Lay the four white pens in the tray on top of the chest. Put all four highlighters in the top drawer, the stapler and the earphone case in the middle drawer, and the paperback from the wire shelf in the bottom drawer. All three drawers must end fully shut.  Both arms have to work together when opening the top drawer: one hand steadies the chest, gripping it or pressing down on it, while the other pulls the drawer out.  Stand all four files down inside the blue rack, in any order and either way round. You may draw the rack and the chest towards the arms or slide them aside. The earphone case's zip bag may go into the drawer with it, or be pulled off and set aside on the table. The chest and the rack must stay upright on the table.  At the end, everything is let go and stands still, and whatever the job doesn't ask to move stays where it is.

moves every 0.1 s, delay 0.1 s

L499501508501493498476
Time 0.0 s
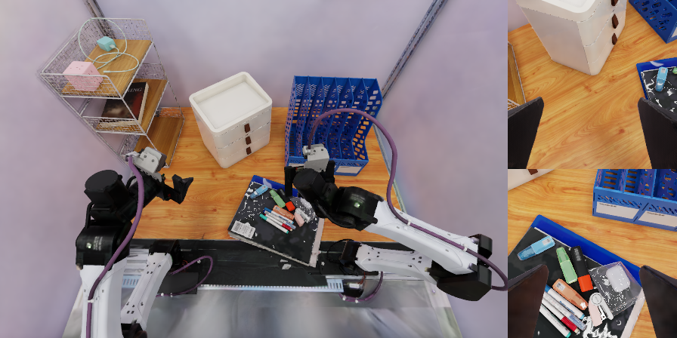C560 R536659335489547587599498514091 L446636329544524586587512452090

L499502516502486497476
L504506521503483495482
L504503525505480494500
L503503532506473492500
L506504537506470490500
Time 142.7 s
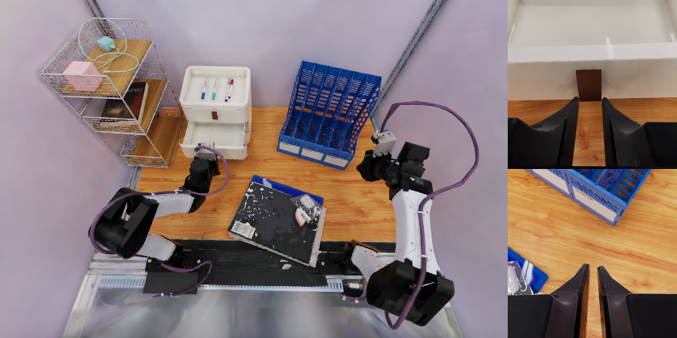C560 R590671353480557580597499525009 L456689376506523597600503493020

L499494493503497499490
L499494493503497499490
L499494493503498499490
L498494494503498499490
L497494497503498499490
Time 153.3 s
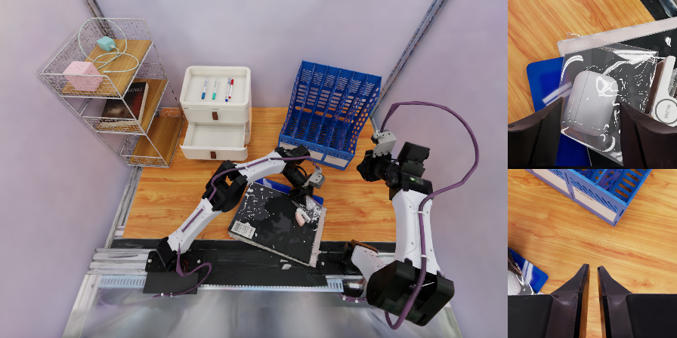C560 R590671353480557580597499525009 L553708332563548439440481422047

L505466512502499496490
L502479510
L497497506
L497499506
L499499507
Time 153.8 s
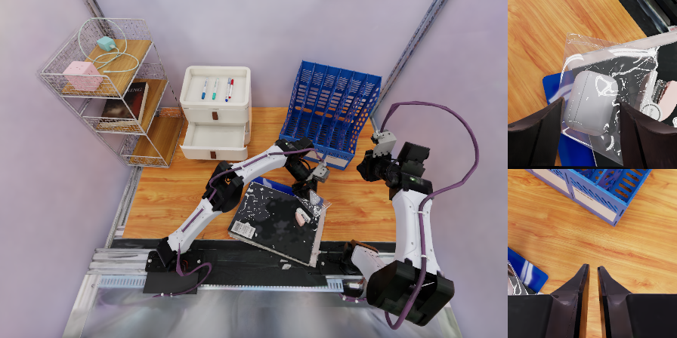C560 R590671353480557580597499525009 L555699333565548441439485422047

L499499507
L500499507
L501499506
L501500505
L500502504
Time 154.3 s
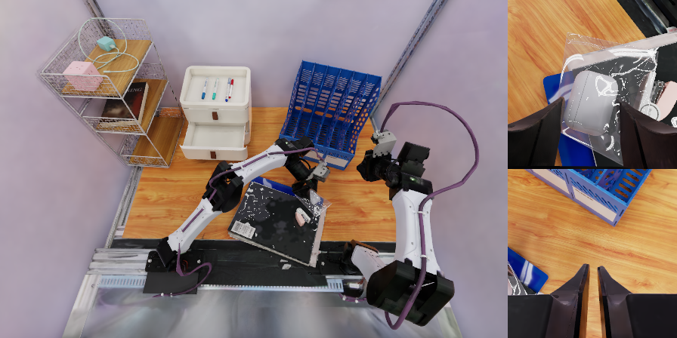C560 R590671353480557580597499525009 L555698334565548441440485422047

L498504502
L499504500
L500501498
L500499497
L501499497
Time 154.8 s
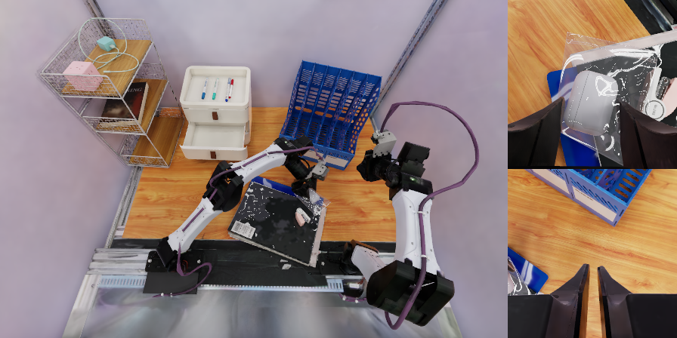C560 R590671353480557580597499525009 L554699335565548441440485421047

L500499497
L500499498
hold
hold
hold
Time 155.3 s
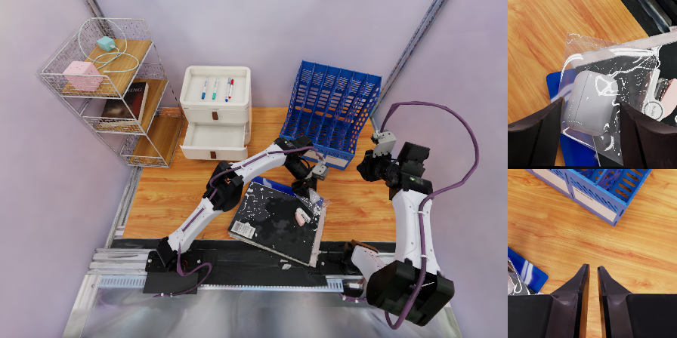C560 R590671353480557580597499525009 L555699335565547441440484422047

L500491506501496500490
L500481515502491500490
L493473526503483500490
L487460538505476499490
L474446553507466500490
L469437564510459500490
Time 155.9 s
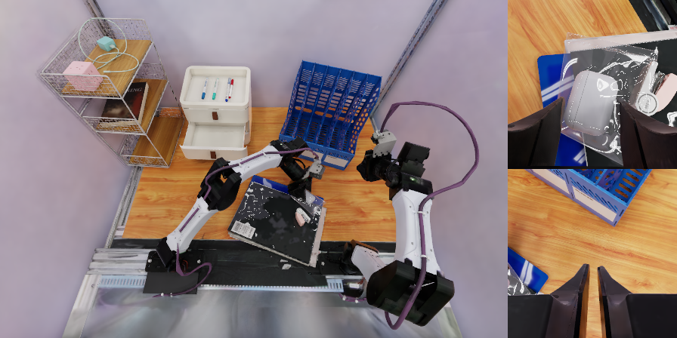C560 R590671353480557580597499525009 L548699338570549448454475415047

L461439569510454503490
L456446569508451506490
L453453568507450508490
L450459567505449509490
L447460568506448509490
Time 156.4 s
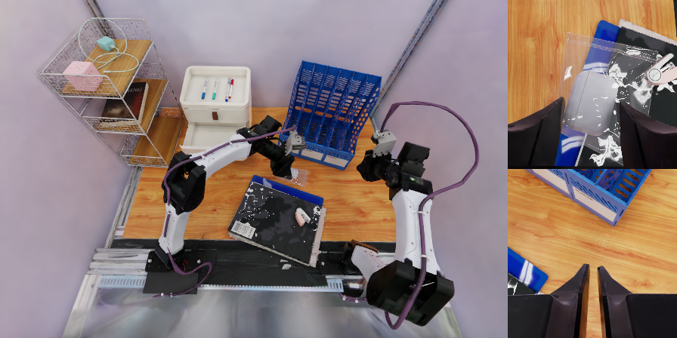C560 R590671353480557580597499525009 L530682357581558490505476403047

L444458568507447509490
L439459566508445509490
L433461562509445509490
L424468554508444509490
L417475547508444509490
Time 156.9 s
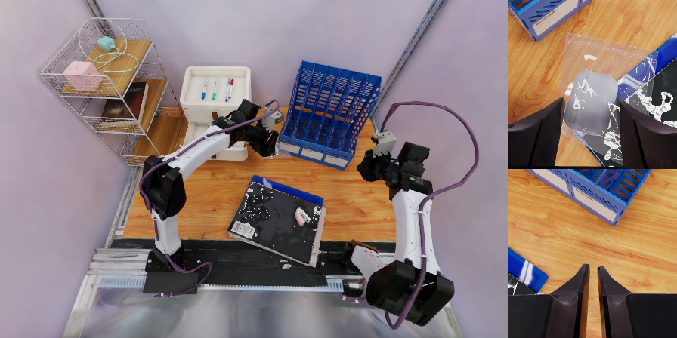C560 R590671353480557580597499525009 L513673375569565531553482417047

L411484539507444509490
L408487535507445509490
L412488530508449509490
L416487528508452508490
L427486524509459508490
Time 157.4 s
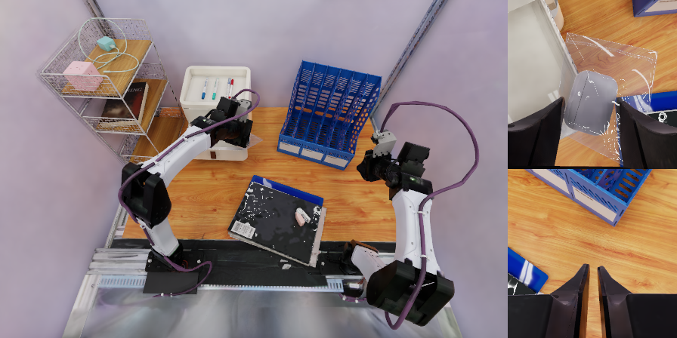C560 R590671353480557580597499525009 L485673385535572560590492458047

L434486521509464507490
L452485515508473506490
L467483511508481504490
L479480508508487503490
L484480508509490503490
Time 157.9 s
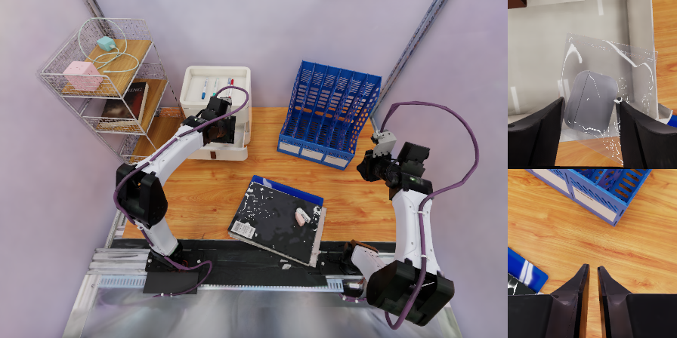C560 R590671353480557580597499525009 L470674389512573567599498485047

L485480508509491503490
L485479508509491503490
L487481507508492502490
L490484506507494502490
L493491506505496501490
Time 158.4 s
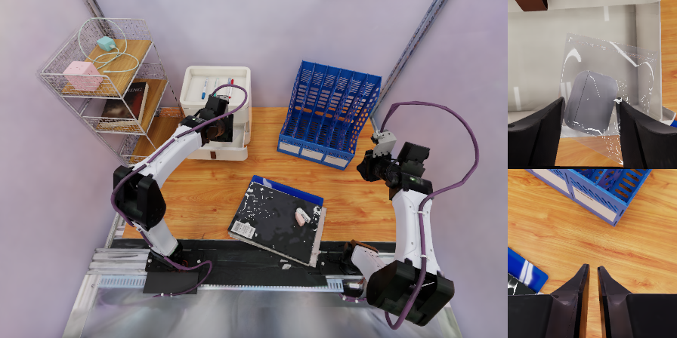C560 R590671353480557580597499525009 L468671390507571571599500490047

L496496506503497501490
L499501504
L500502503
L501503502
L501503501
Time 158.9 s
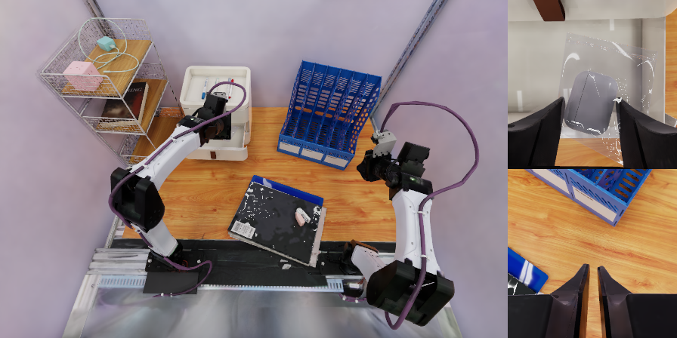C560 R590671353480557580597499525009 L466669391504567574600501494047

L501504501
L501504500
L501504500
L501504500
L501504500
L501504500
L503511504500501499490
L505518508502502499490
L505527512
L505532514
L505528520500502500490
